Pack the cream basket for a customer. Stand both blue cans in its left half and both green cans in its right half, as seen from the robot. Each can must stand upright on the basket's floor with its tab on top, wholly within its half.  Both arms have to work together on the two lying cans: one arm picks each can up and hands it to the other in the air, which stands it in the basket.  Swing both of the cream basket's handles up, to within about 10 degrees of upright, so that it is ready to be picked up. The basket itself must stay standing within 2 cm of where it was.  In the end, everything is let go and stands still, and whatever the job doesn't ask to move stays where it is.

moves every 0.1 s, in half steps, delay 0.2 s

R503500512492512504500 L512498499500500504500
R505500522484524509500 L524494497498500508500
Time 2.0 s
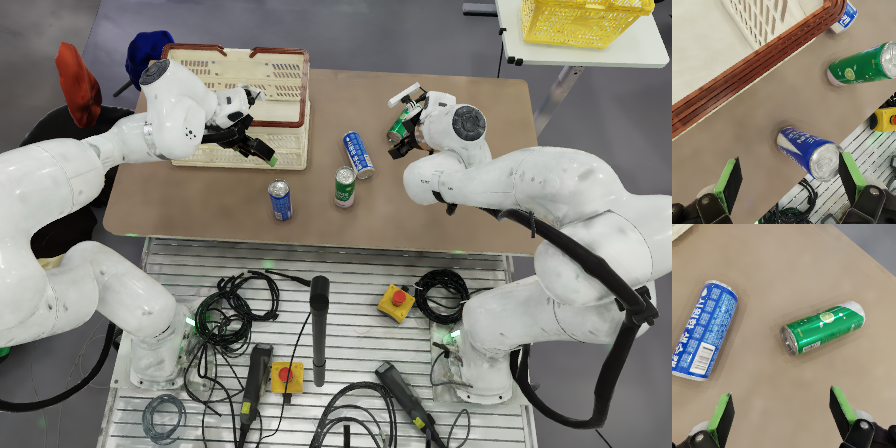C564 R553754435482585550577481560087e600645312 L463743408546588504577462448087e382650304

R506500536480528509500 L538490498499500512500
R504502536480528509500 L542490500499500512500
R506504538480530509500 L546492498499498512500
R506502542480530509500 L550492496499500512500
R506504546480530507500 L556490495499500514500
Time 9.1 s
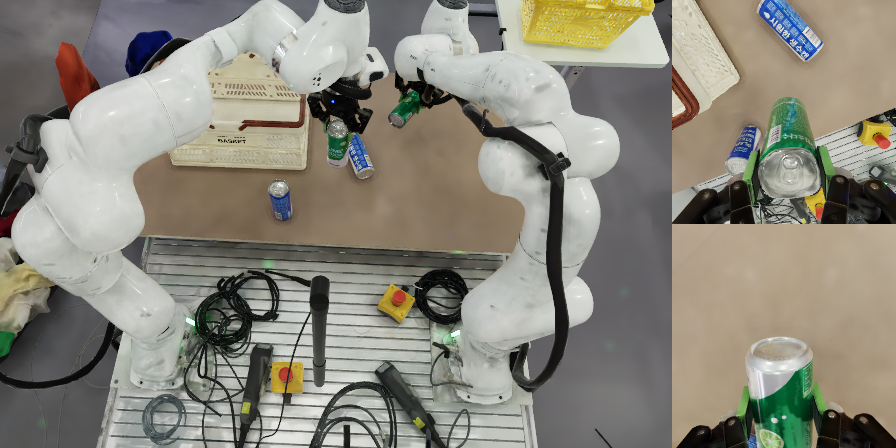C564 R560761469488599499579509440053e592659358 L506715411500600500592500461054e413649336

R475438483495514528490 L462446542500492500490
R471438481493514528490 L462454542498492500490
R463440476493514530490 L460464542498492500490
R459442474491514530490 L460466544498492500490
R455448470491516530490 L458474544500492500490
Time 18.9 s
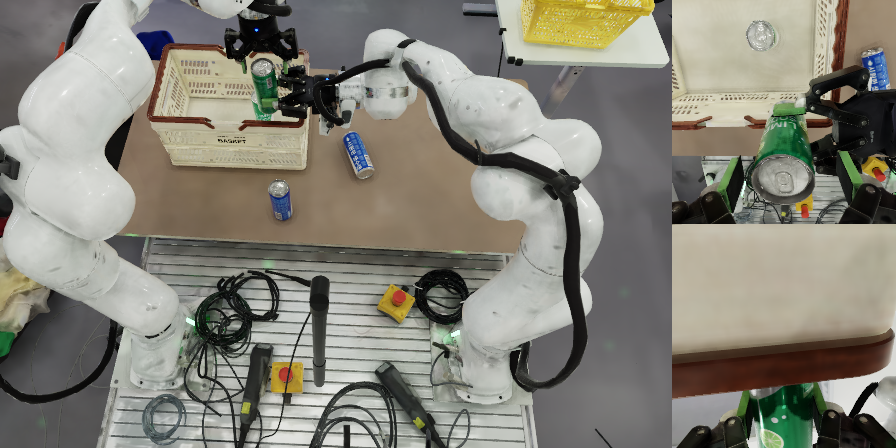C564 R463712436400501495505500400053e585656351 L466699436500600500600500502079e405648336

L498504500500500500460
L500504502500500500460
L500502502500500500460
L500502502500500500460
L500502502500500500460
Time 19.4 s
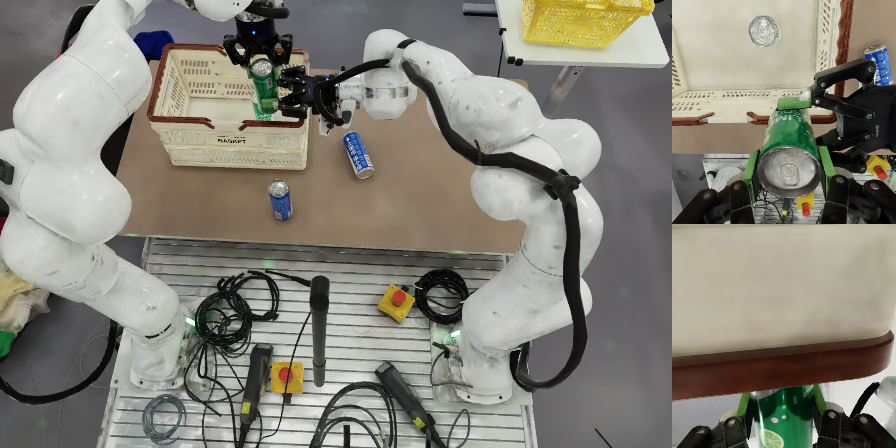C564 R463712436400501495505499400053e585656351 L465699434499600500600501502054e404648334

R504498500500500502534
R506498500500500502534
R530498501500500502534 L492484508500502500490
R554506503500502500526 L487464517502504498490
R566508499504500498517 L475484525
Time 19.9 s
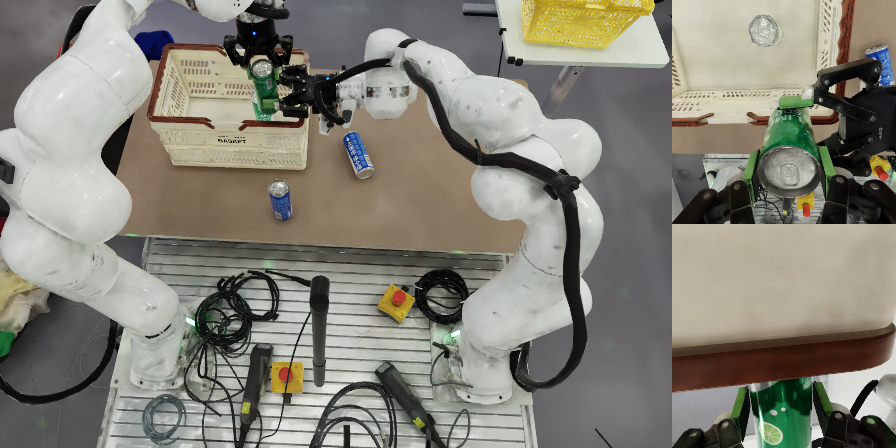C564 R464711437400500495505500400065e585655350 L465699435499600499600501502054e405648335

R558506497506500494508 L471524529498504500490
R540508496515498485500 L477558529
R528512495525498479500 L483556525
R524516497529498477500 L485554513502502498490
R526520497529498477500 L484558511
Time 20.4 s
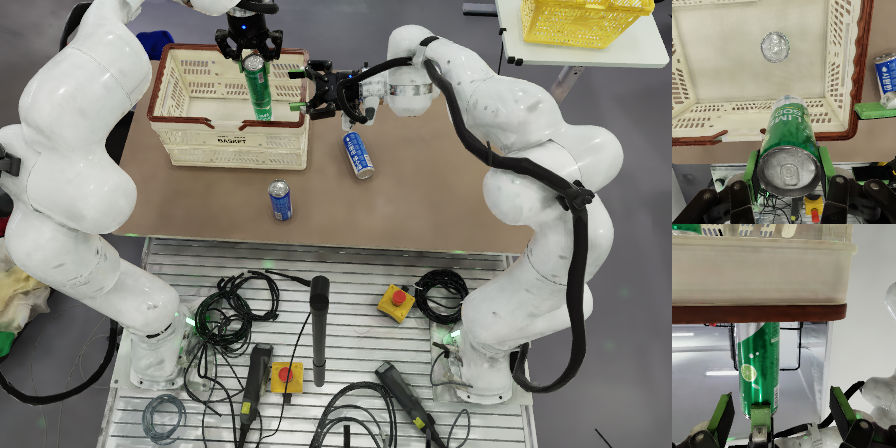C564 R477712437400507495506508401087e589653345 L460703442499600499600501500054e405648338

R532524497527494477500 L488564511502502500490
R532526497527494477500 L492564508
R532530497527492475500 L494564508
R534532496529492475500 L492566506500502498490
R536532496527490475500 L494566506
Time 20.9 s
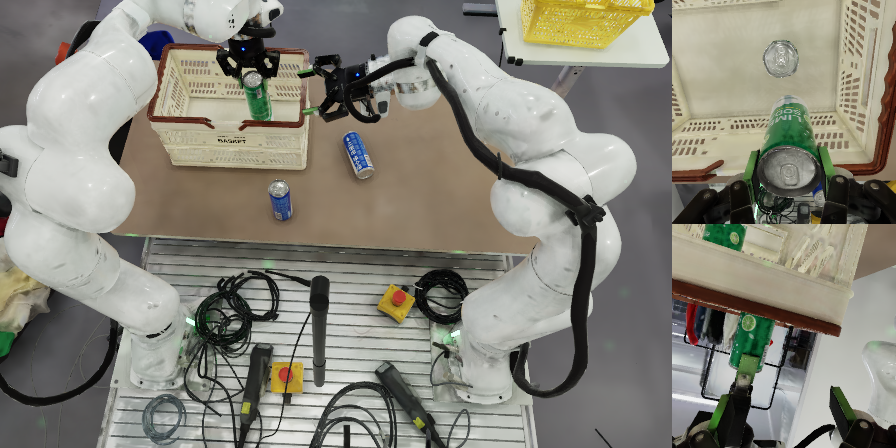C564 R484716437404528495515533407087e590650340 L457720445499600500600501499054e404648338

R538534496527488477500 L498564504
R538540494527486475500 L500562502
R538540494525486475500 L500560502
R524526495515492485500 L500532502
R520522497513492487500 L500526502
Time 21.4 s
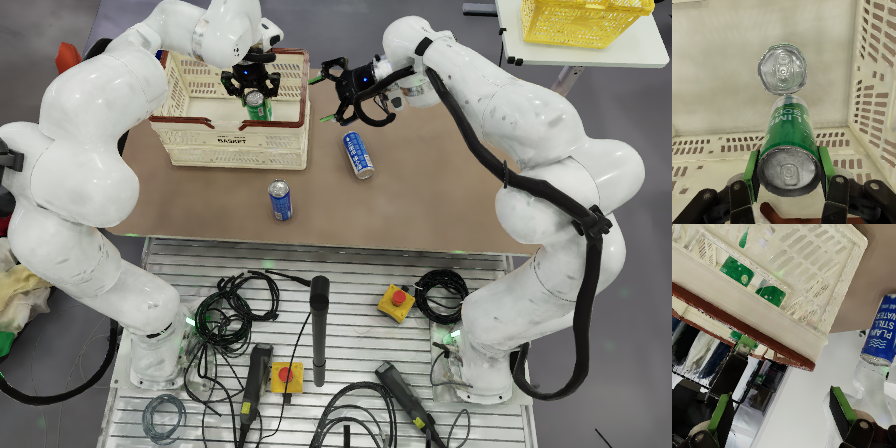C564 R493723437414550495534550420087e591649336 L455738446500600499600500498054e405649340

R524530497515490485500 L500526500
R526530495513490483500 L500538498
R516518495508496492500 L502524500
R514516497508496494500 L500512500
R514518495508494492500 L500510500
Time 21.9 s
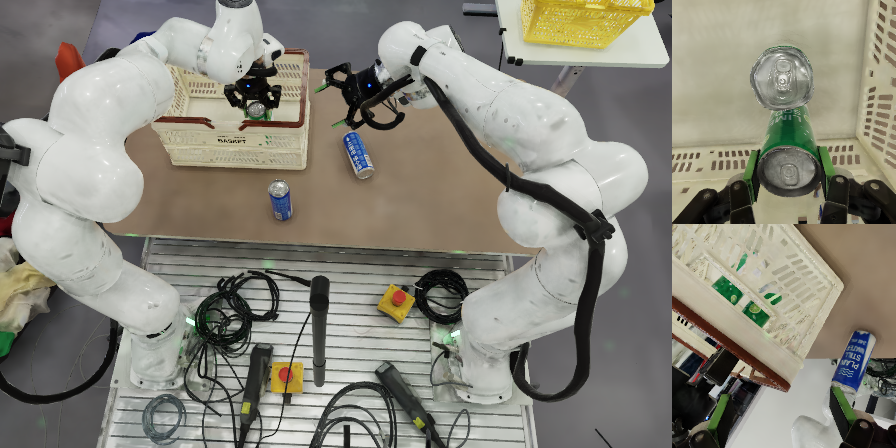C564 R498728437421561496546555430087e592648335 L455748446500600500600500498054e406649342

R514520495508494492500 L500516500
R512516497506496492500 L502514500
R512516497506496494500 L502510500
R512514497506494494500 L502510500
R512514495506494494500 L502512500
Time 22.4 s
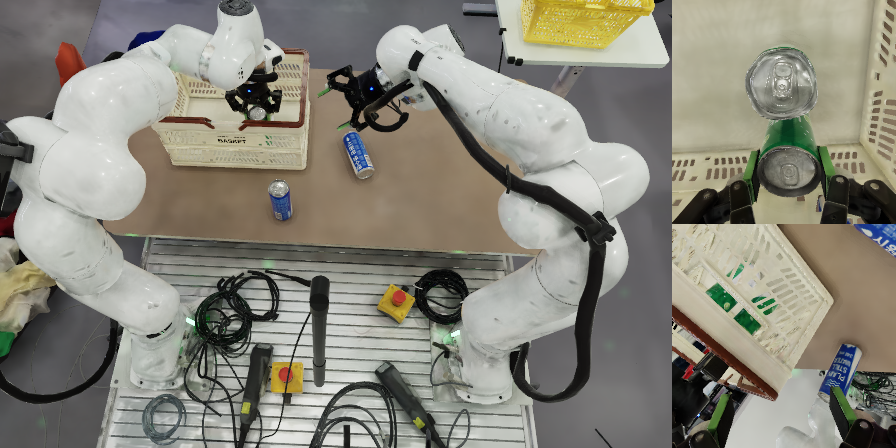C564 R500731436425566496552556436087e592648334 L455752446500600500600500498054e406650343

R510514496504496494500 L502510500
R506510496
R504508498 L500496500
R502506498 L500496500
R502506498 L500496500
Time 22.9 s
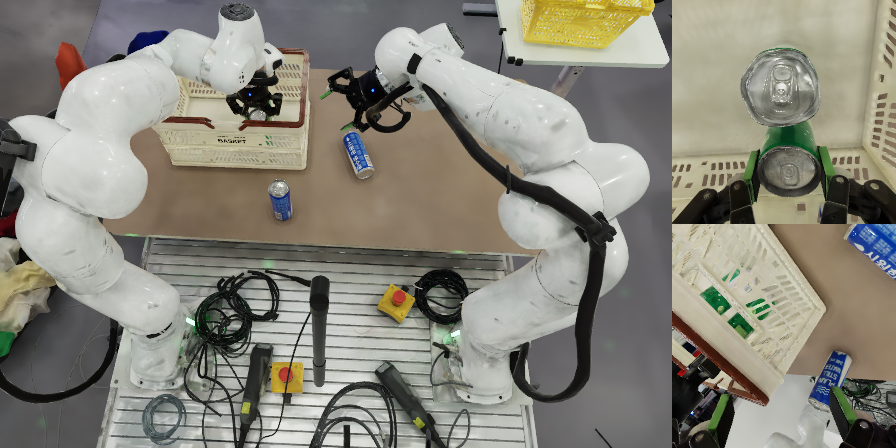C564 R502733436427568496556556439087e592648334 L455755446500600500600500498054e407650344

R502506498 L502496500
R502506498 L502496498
R502504498
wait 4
R504506500504496496500 L500494500500500500534
R508510500510492492500 L500490500500500500534
R510512500511490487500 L500470500500500500534
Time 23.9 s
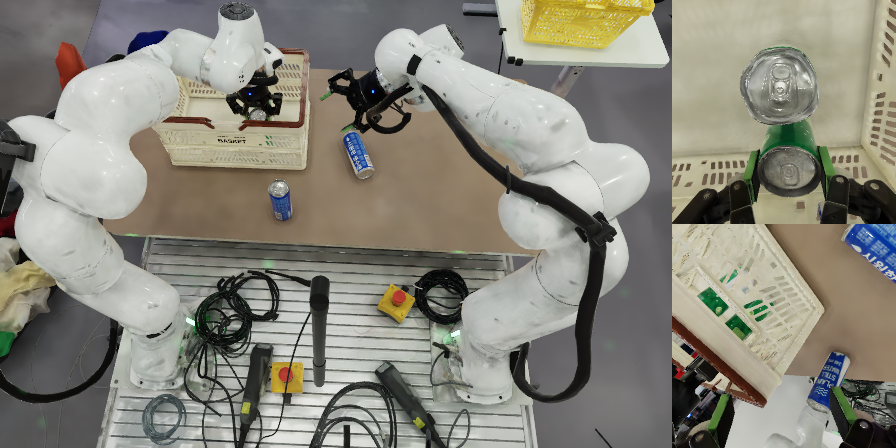C564 R503734436428569496557556440087e592648334 L455754446500600500600500498054e407650343

R512512497509490488500 L498454500500500502526
R514514497509490488500 L500438496500500502517
R514516499509490488500 L502434492500500502508
R510514500508492490500 L502448490
R512516499509488488500 L505456478
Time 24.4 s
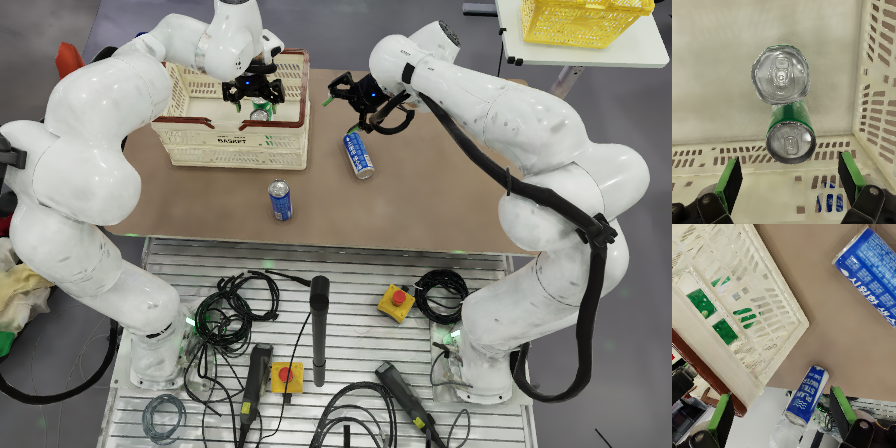C564 R506737436436577497568555452087e592648334 L456743446500600500600500497087e405649340

R518520501511486485500 L510456465
R514518499507490488500 L511460467
R516524499509486486500 L510472461
R524532501513478479500 L514484453
R528540501515476475500 L523488437
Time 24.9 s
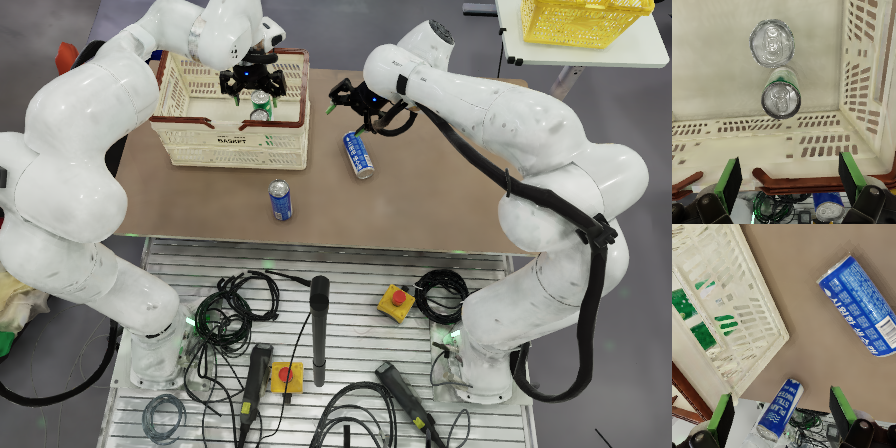C564 R510741435446584497579550465087e591648334 L458730439500600500600500497087e402647332

R528540501515476477500 L521488433
R528542499513474477500 L517504435
R528542499511474475500 L519512437
R524540501509474476500 L521516437
R522538503509474478500 L521516437
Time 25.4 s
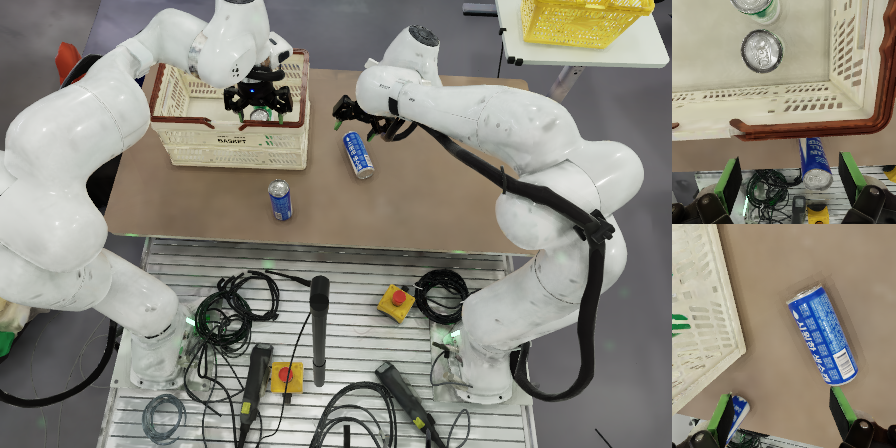C564 R517751435465594498593534491087e590649335 L463727423499600500600501497087e398646323

R518534503507476478500 L519522439
R516532503505478480500 L519526441
R510526502503480482500 L518530447
R510522502501482484500 L518532449
R504512502502490490500 L511520471
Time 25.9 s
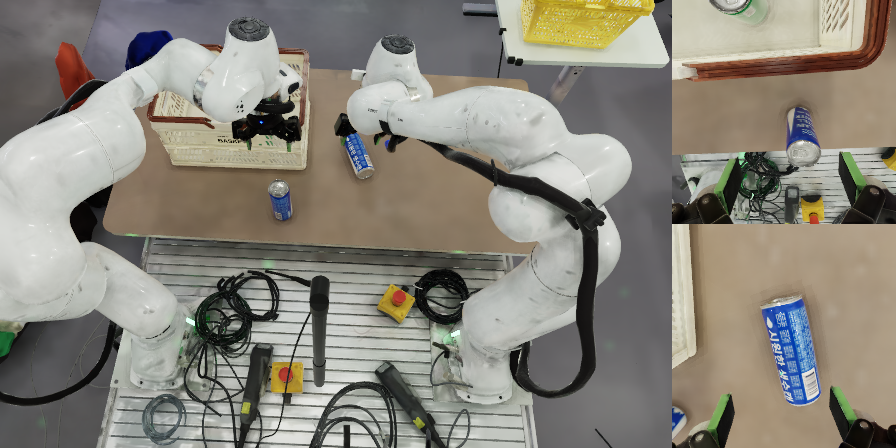C564 R522760434485599499598515515087e589650339 L468732406499600500600501497087e394647314

R502510502502494492500 L509520478
R504510502502492492500 L507522478
R502512500500492492500 L511528471
R500506502498496496500 L507518484
R500504504500496496500 L504514494
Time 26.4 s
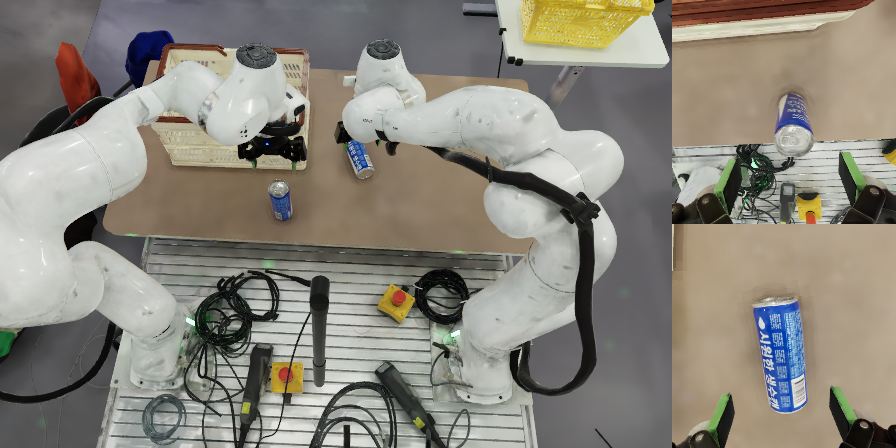C564 R524764434495600500597505526087e587651341 L471737397499600500600501497087e393647310

R500504502500496496500 L502518494
R500506500500496496500 L504520492
R500504502 L504518494
R500504502500496496500 L504514494
R500504502 L504516494
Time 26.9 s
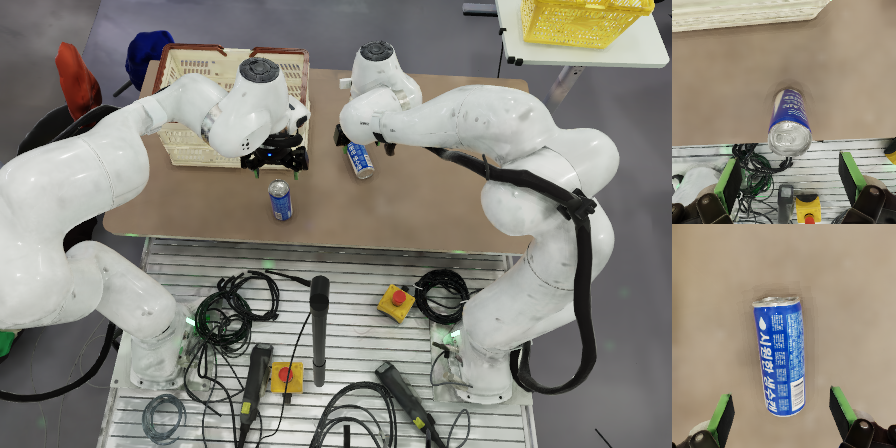C564 R524765434498600500596502529087e587652343 L471741395499600500600501497087e392647309

R500504502500498496500 L504516494
R500502502 L502512498
L502506500
hold
hold
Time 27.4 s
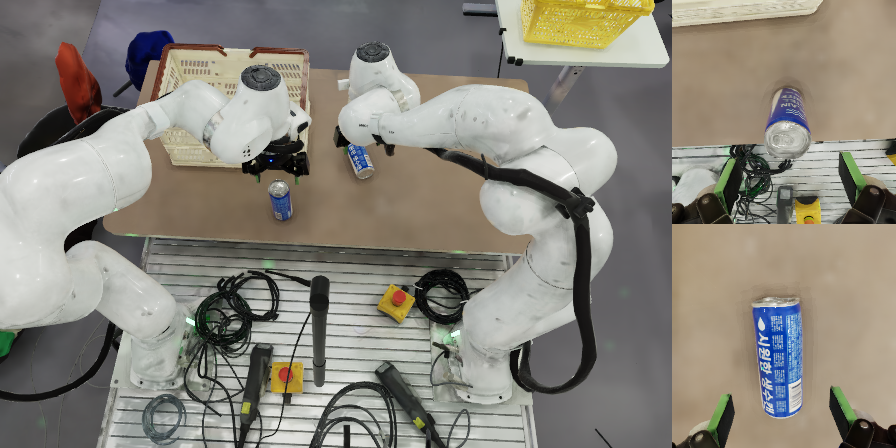C564 R524766434500600501595500532087e586652343 L472744393500600500600500497087e392647309

hold
hold
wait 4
R502516500 L496512502
R504532500 L494522502
R502544500 L496532502
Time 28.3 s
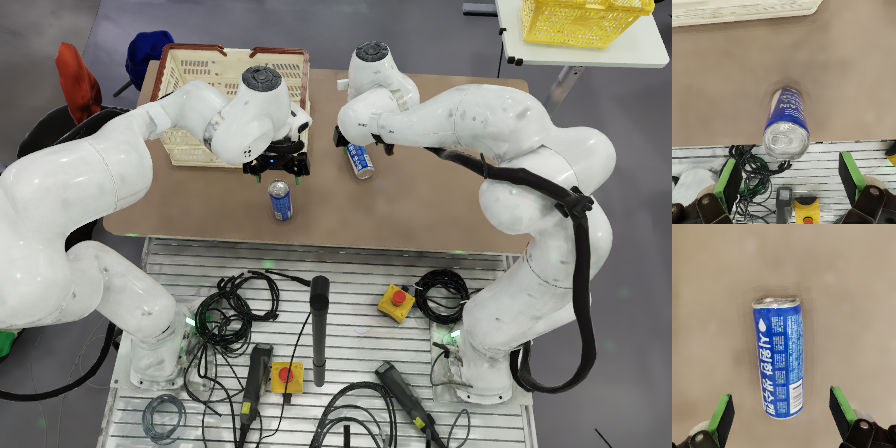C564 R524766434500600500595500531087e586652344 L472744393499600500600501498087e393647309

R500538500 L498528502
R500528500 L498522500
R500516500 L498512500
R500514500 L500510500
R500514500 L500510500
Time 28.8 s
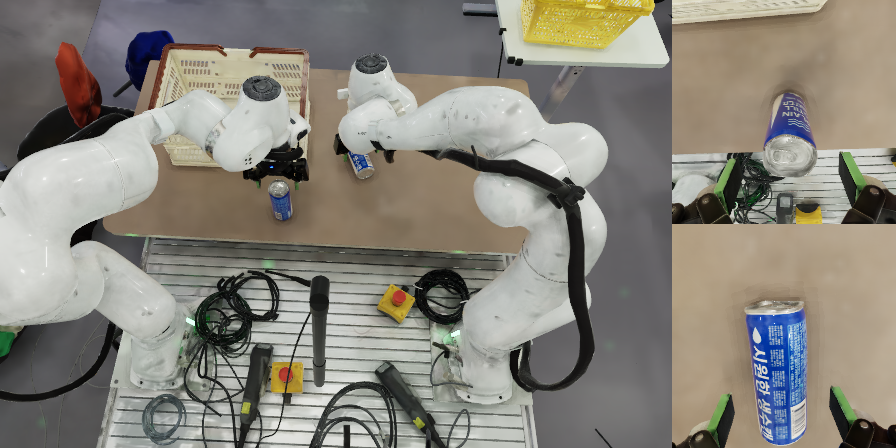C564 R524775434500600500595500531087e585654347 L471751394499600500600501498087e394647311

R500518500 L500514502
R500518500 L500512502
R500514500 L500510500
R500514500 L500510500
R500512500 L500510500
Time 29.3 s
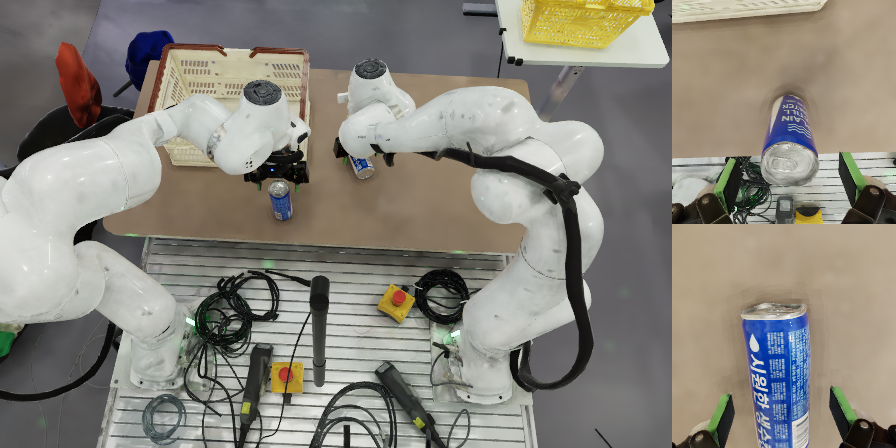C564 R524778434500600500595500531087e584655349 L471754394499600500600501498087e394647311

R500508500 L500506502
hold
hold
hold
hold
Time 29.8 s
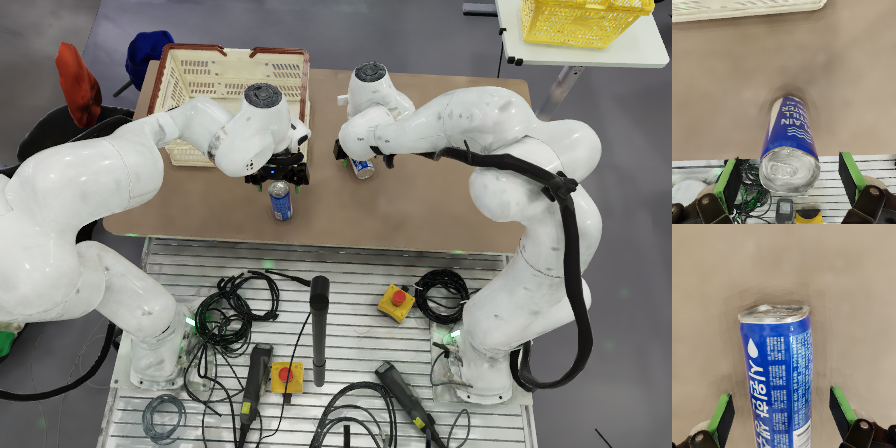C564 R524780434500600500595500531087e584656350 L471755394500600500600500498087e395647312

R500500500500500500460 L498500500500500500460
R500500498500500500460 L498500498498500500460
R500500498500500500460 L498500498498500500460
R500500500500500500460 L500500498500500498460
R500500500500500500460 L502500500500500498460
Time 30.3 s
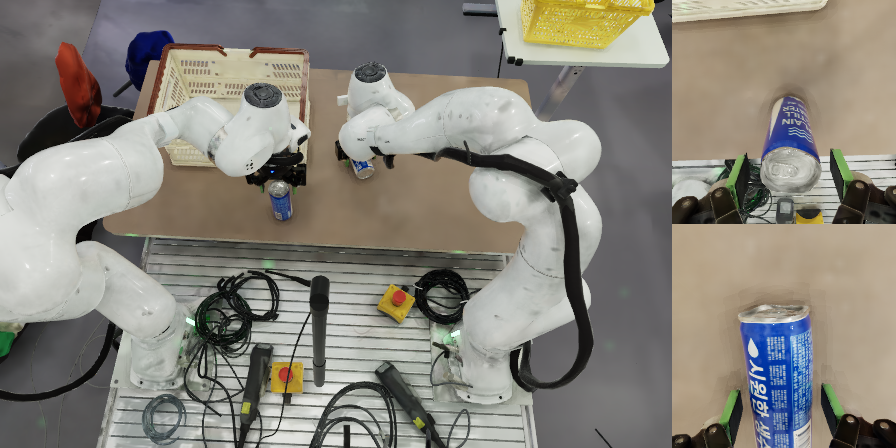C564 R524780434500600500595500531070e584656350 L471755394499600500600501498070e395647312

R500502500500498500460 L500502500500500500460
R500488500500498500460 L500476500500500500460
R500474500500500500460 L500450500500500500460
R500454500498500500460 L498414504500500500460
R498446498 L494404504
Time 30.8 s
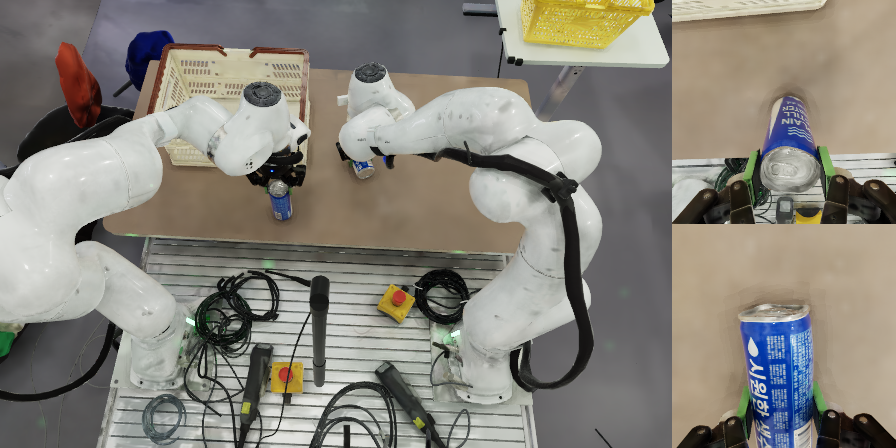C564 R524780434500600500595499532053e584655349 L471753394500600500600500498054e394647311

R496444498496492508490 L492402510
R496444498497486514490 L489406515
R496440500495484518490 L483406523
R494440498495482518490 L479406529
R486442499495480520490 L476412537
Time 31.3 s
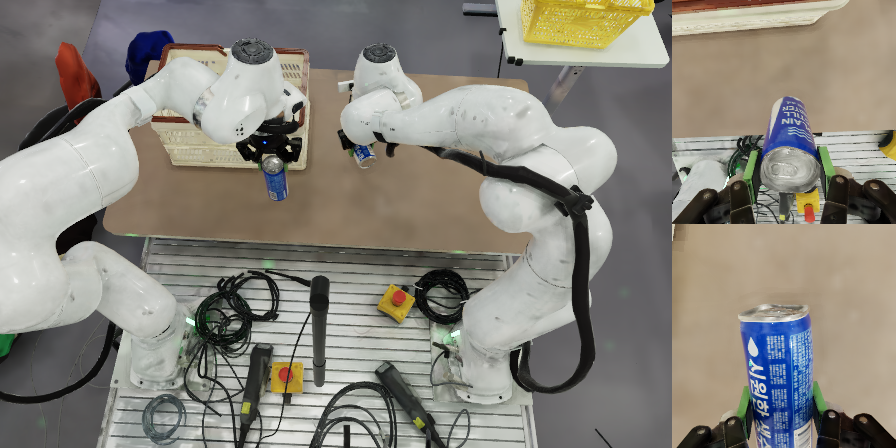C564 R524766435494600498592506538053e587652343 L470729396500600500600500498054e391648307

R486442501495480522490 L472416541
R482440501495480522490 L470428547
R480438501497478524490 L468436550
R474440501497478526490 L468450550
R474442501499478526490 L468458550
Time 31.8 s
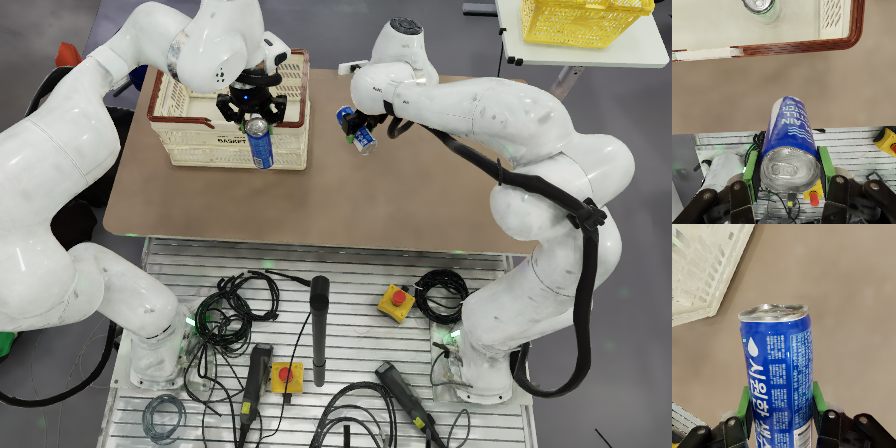C564 R521751435477597493581523553053e590650339 L462708407500600500600500498054e392647310

R470442503499476526490 L468466552
R466442502501476528490 L466470554
R462444504501476530490 L465478556
R460450506503478532490 L463482556
R454452506503478532490 L463488558
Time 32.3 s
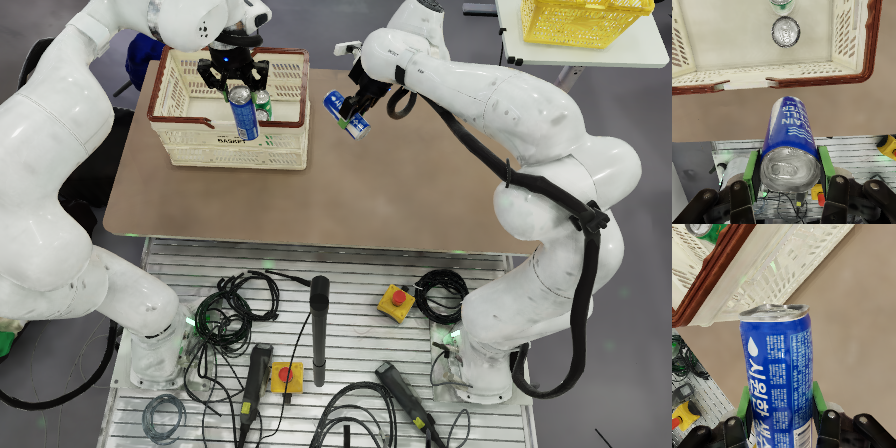C564 R513737435457589486560540569053e591650339 L453699420500600500600500498054e395646317

R454452506505478532490 L463492558
R452454506506478534490 L463500560
R452456506508478534490 L463506558
R452460506510480534490 L465514558
R448460506510482534490 L465518558
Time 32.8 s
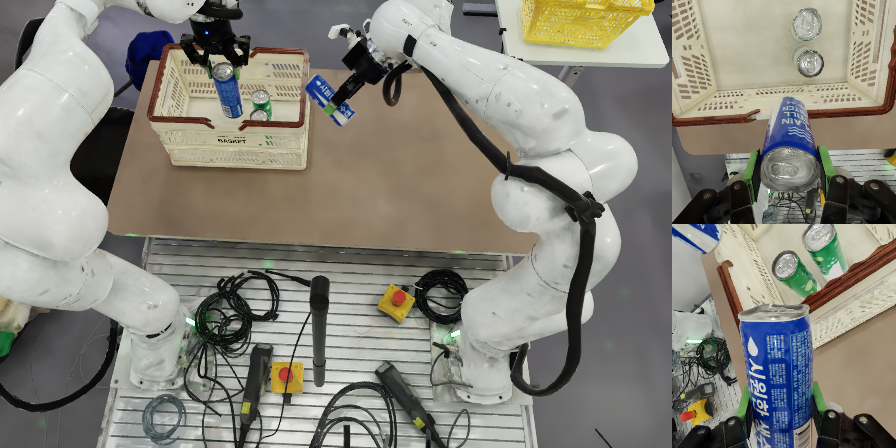C564 R502725436437575479532549581053e591651342 L443698435500600499600500498054e398646326

R450464504510482534490 L467524556
R452468506510482534490 L466526554
R452470506512484534490 L470532549
R454470504512486534490 L470536547
R458474502512488534490 L474542543
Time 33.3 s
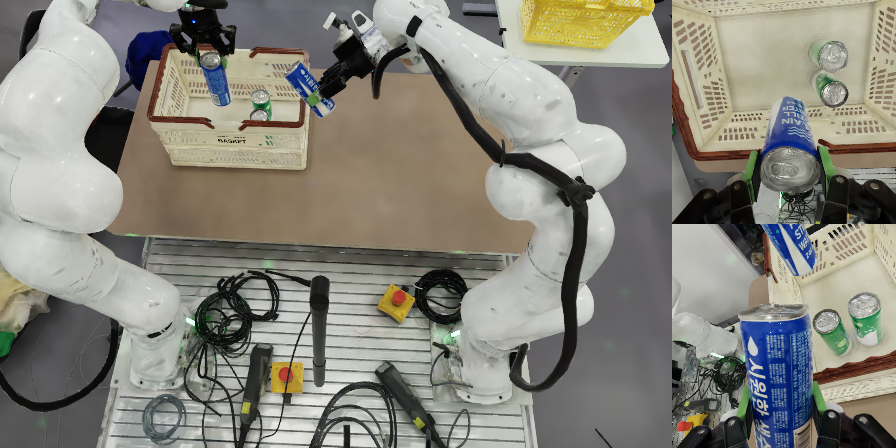C564 R489717437422556474503546589053e590654348 L434705449500600499600500498054e400648335

R460474504514490533490 L476544541
R462478504513492531490 L480548537
R464476502511492530490 L482552533
R468478501511492528490 L483556529
R470480503511494528490 L485556527
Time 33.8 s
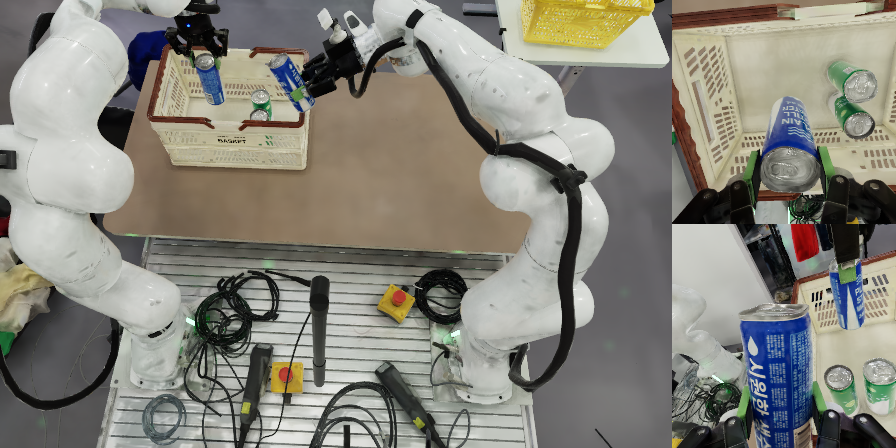C564 R479712438411536471483533593053e589656353 L427718459499600499600501498054e401649343

R472482503511496528490 L489558523
R474482501511496528490 L493558518
R480482501511496526490 L495560512
R482482501511496524490 L495560512
R488486501505498514490 L498534506
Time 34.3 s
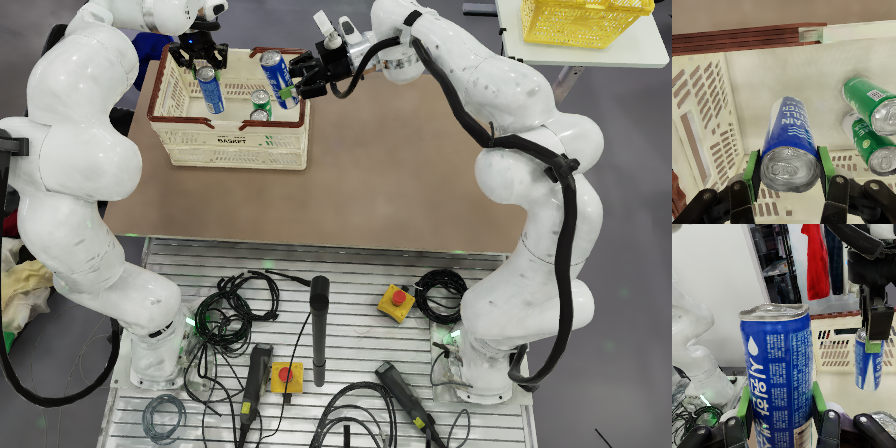C564 R471709438407519470473518595053e588659358 L423734464499600499600501498054e402651348

R490486500505500514490 L500528504
R492484500507500516490 L502528502
R490488500505500516490 L500540502
R494494502502500508490 L502524504
R496490502502500508490 L500512504
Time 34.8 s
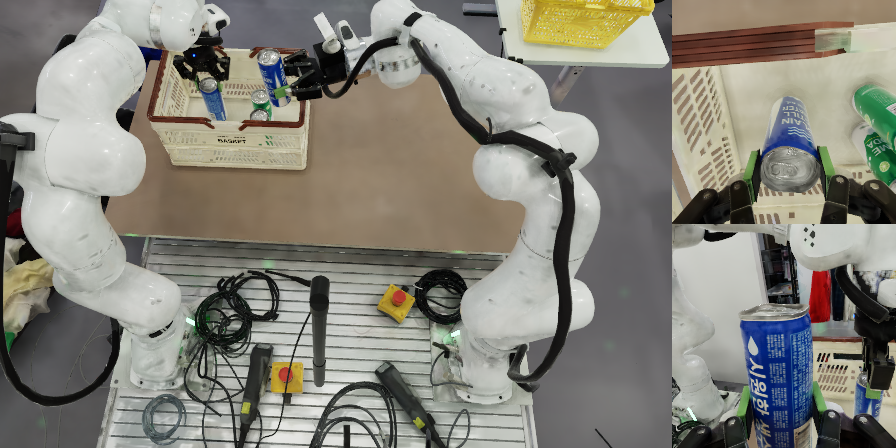C564 R468707437405508469470508595053e588661360 L423745465499600499600501498054e403652350

R496486500504498508490 L500510502
R496488500504500510490 L500518502
R498490502502500508490 L502516502
R498490502502500508490 L502512502
R498490500502500508490 L502510502
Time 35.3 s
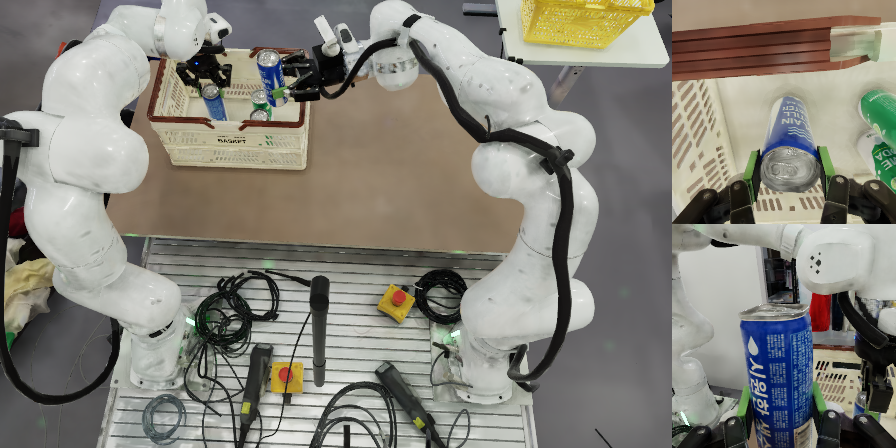C564 R467707437405504469469503595053e588662362 L422751465499600499600501498054e404652352

R496490500500500508490 L502512504
R498490500502500506490 L502510504
R500490502 L502504502
R500490502 L502504502
R500492502 L502504502
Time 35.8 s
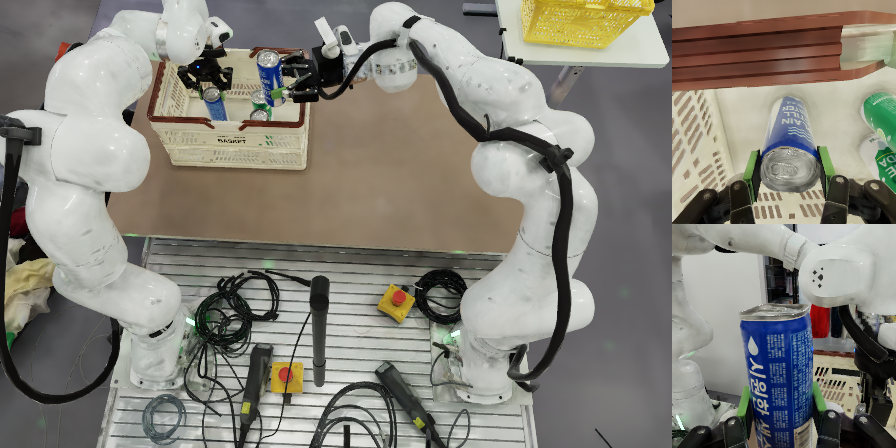C564 R467707437405501469469501595053e588662362 L422753466499600500600501498054e404653352

R500492502 L502504502
R500494502 L502504502
R500496500 L502504502
hold
hold
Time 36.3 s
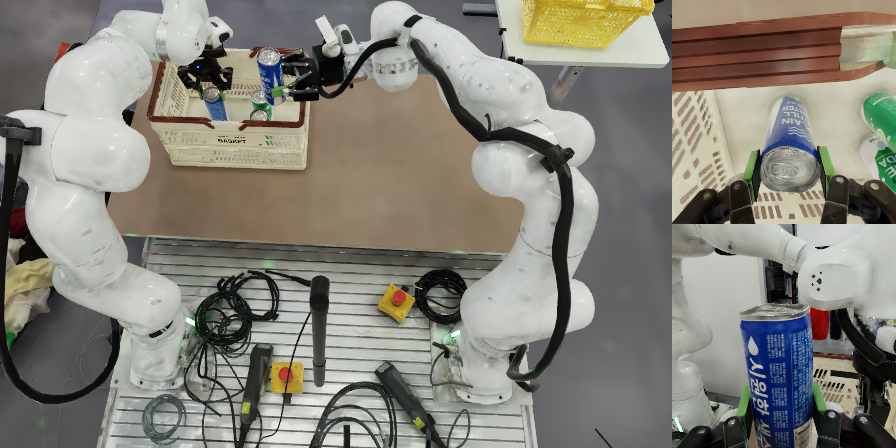C564 R467706437405501469469500595053e588662362 L423753466500600500600500498054e404653352

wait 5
L500498500500500500534
L500494500500500500534
L500470500500500500534
L500448500500500500526
L506428490500500500517
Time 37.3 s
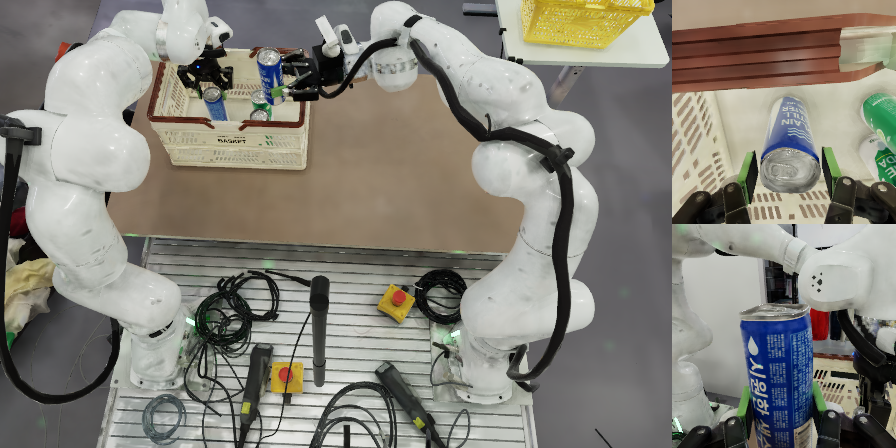C564 R467706437405500469469500595053e588662362 L423753466500600500600500498066e404653352

L509426482498500500509
L509440482
L509442480
L513440475
L517432469500496502500
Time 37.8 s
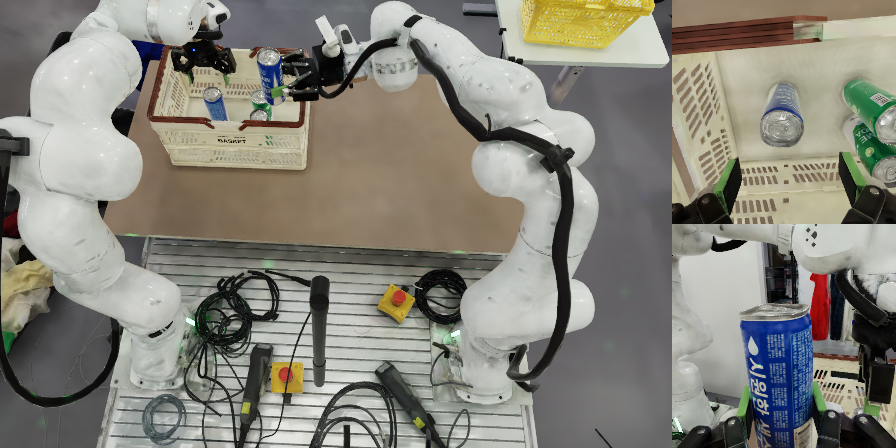C564 R467706437405500469469500595053e588662362 L425737463501600500600499497087e402651347

R488500497 L515430467
R474500491 L516438467500496502500
R463500490 L518436467500494502500
R478500497 L509458480
R478500497 L509458478
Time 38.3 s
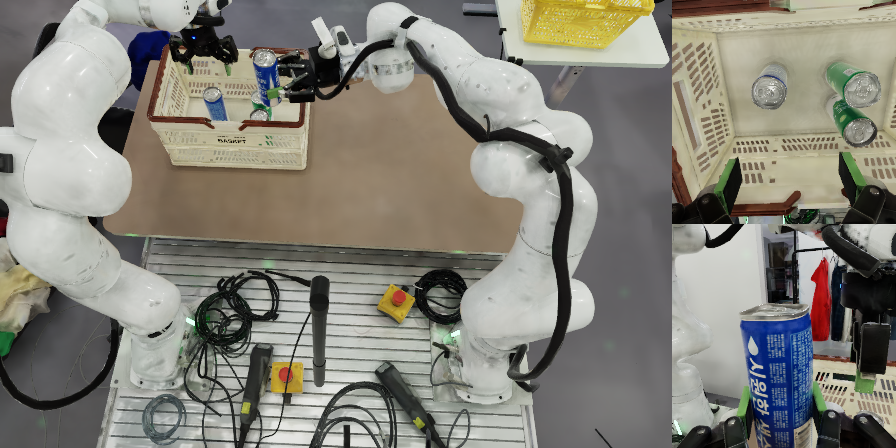C564 R463706435405500469469500595053e587663363 L430721456500600500600500500087e401649340

R470500493 L513454473498496500500
R453500486 L522432463
R470500493 L511452473
R476500497 L511462477500496502500
R470500495 L515456473
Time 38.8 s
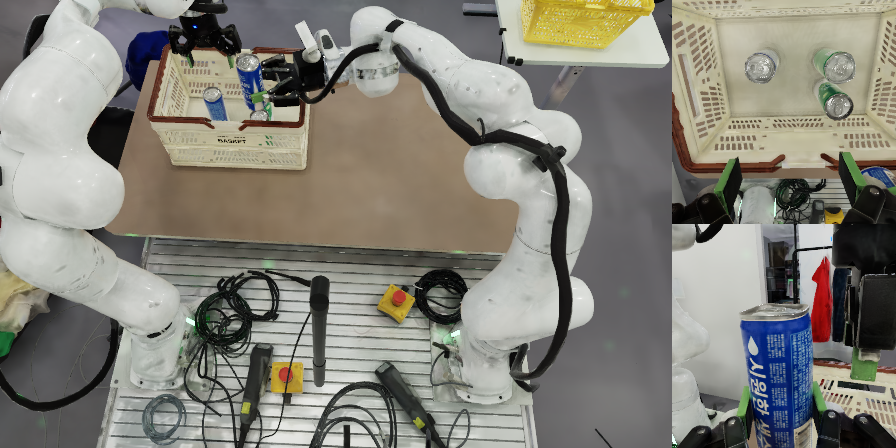C564 R455706433405500469469500595053e584664363 L434709450501600500600499502087e400648335

R453500488 L522434461500496502500
R451500488 L518432457500494502500
R462498492 L518442461500494502500
R468500493 L520448465500494502500
R480500497 L520446461498494502500
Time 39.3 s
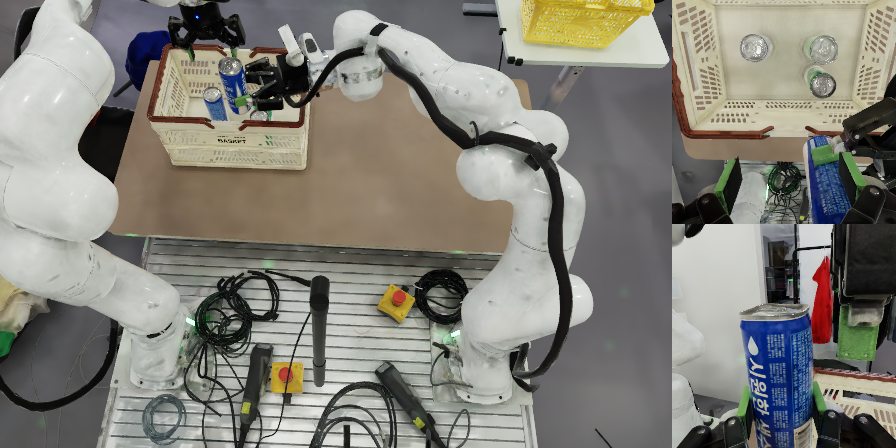C564 R446706430405500469469500595053e581666364 L439696442500600500600500506087e399647331

R494498502 L518450461498494502500
R502498504 L516458467
L517482469500492500500
L513500469500488500500
L509506478500492500500
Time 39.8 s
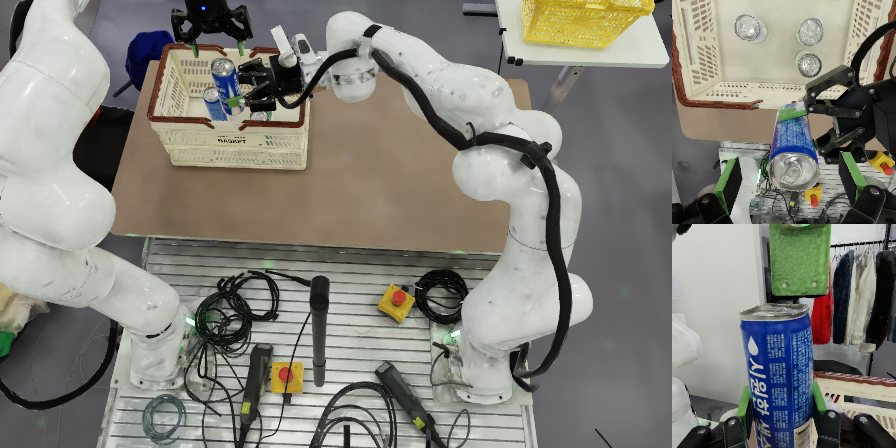C564 R443706429405500469469500595053e580667365 L445685434500600500599500510087e399647329

L502508490
L496514498
L498518498
L498512496
L496508496
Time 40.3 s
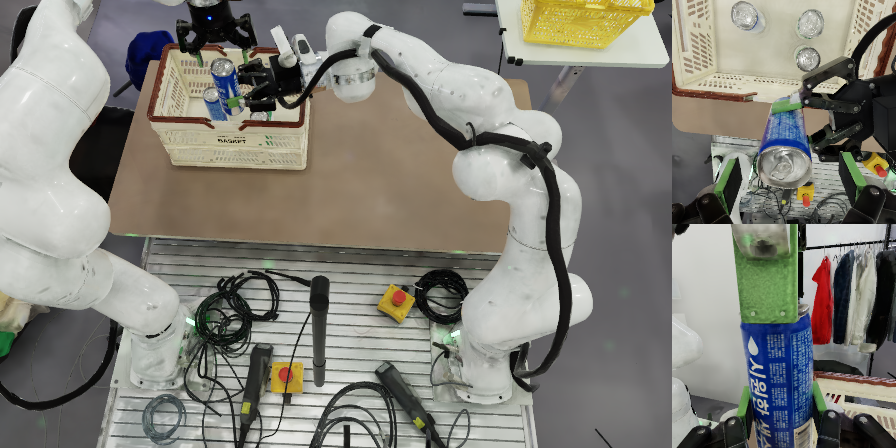C564 R443706429405500469469500595053e580667364 L447689431500600499599500514087e398646326

L498510496
L498512496
L496506496
L496500496
L498496496
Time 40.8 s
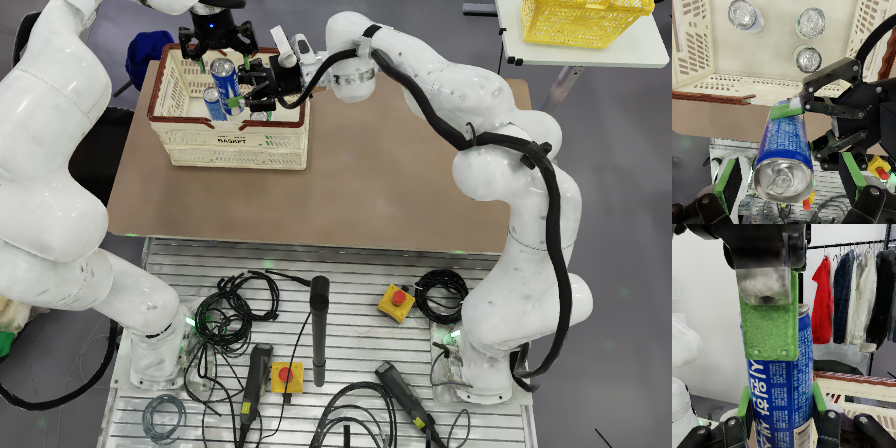C564 R443706429405500469469500595053e580667364 L447692431500600499599500514087e397646325

L498496498
L498496498
L498496498
L498496496
L498498498
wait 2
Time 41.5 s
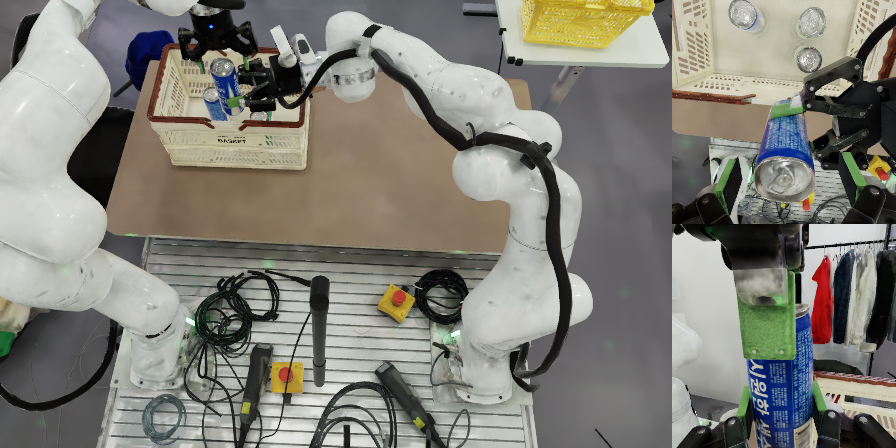C564 R443706429405500469469500595053e580667364 L446692430500600500599500515087e397646325

hold
L498500494500500500460
L493500488500500500460
L493500488500500500460
L496500494500500500460
L500502500500500500460
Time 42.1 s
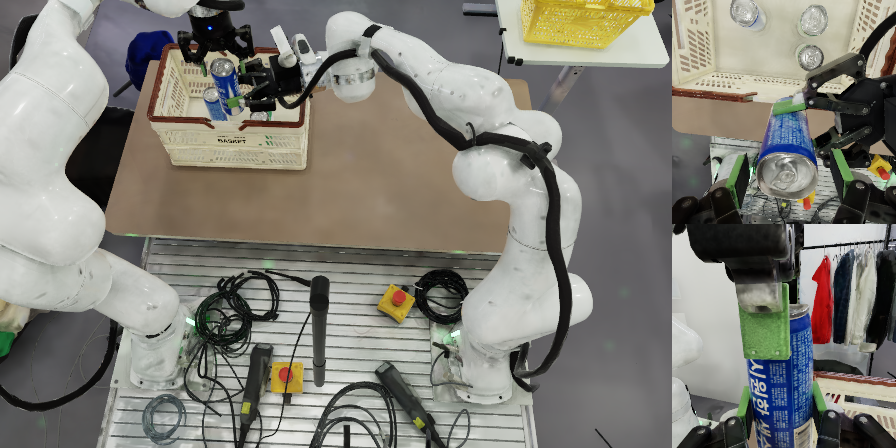C564 R443706429405500469469500595053e580667364 L446692429500600500599500515070e397646324

L500502500500500500460
L500502500500500500460
L500502500500500500460
L500502500500500500460
R502500502498500500534
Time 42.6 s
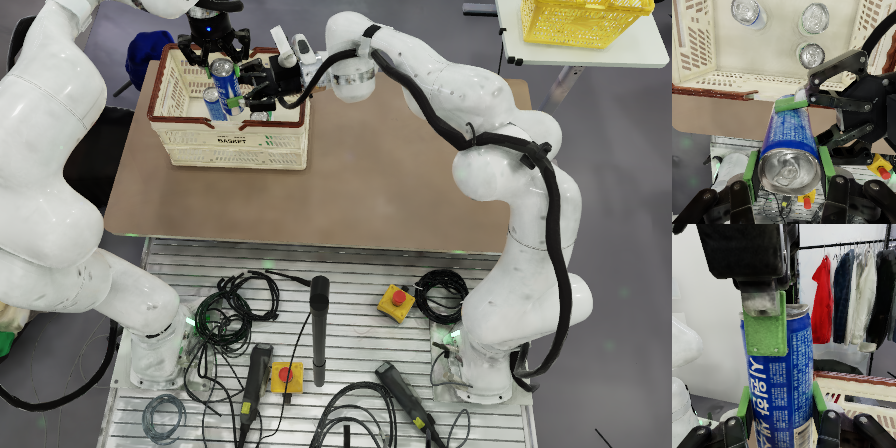C564 R443706429405501469469500595053e580666364 L446692429500600500599500515054e396646323

R506498502498500500534
R526498509500500500534 L487514513500504500490
R547504516500500500526 L473524525502506500490
R559508517500498500517 L456528536500508500490
R559508515500498500509 L454524540500510500490
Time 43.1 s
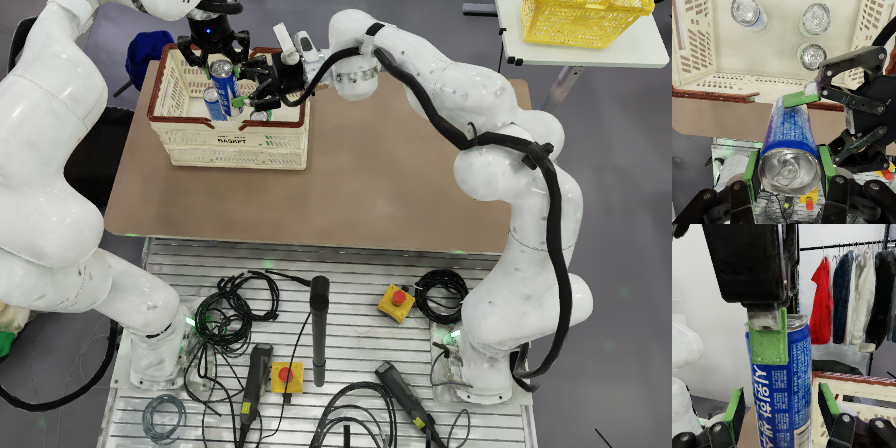C564 R446705431405500469469500595074e581666364 L444694430499600500599501513054e396646323

R557506513 L454516542500510498490
R561506513 L454518542502510498490
R563508515 L456528538500508500490
R565508517 L462538534500508500490
R565508517 L469550527500508500490
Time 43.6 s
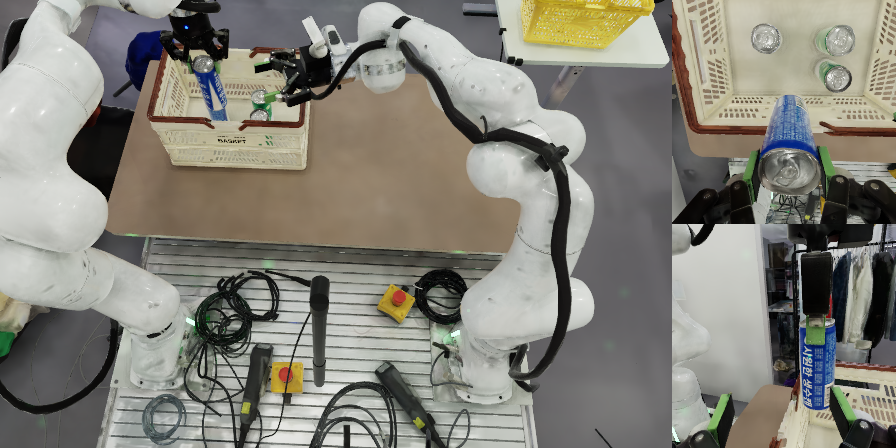C564 R461705436405500469469501595087e587663363 L431701440500600500600500505054e396646327

R567506517 L475554523502508498490
R567506517 L481560515502506498490
R567506519 L487562515500504500490
R567506519 L490566510500504500490
R565508517 L492564510
